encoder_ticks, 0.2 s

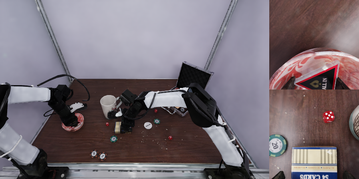R joints 57 133 102 -34 -16 -31, 251 81 33, -2 49 -87, 100 3 0, 86. L joints -3 89 48 -42 7 45, 266 363 44, 11 -14 -98, -75 -66 1, 57. Camera -178 6 652, 77 1 -63, 1 -100 0
2699,3561,3206,1666,1864,1697,86,2011,3055,2595,1564,2132,2563,57

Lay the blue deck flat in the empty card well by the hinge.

2696,3568,3203,1667,1860,1706,86,2007,3063,2595,1566,2124,2556,46
